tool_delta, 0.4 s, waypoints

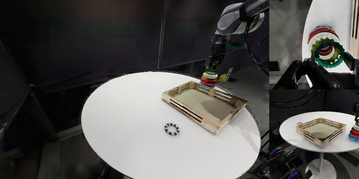R 504 252 674, -1 100 -1, -90 -1 -43, 64. Camera 379, -2 49 87, 100 4 0

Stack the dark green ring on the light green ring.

R498496495501499500460
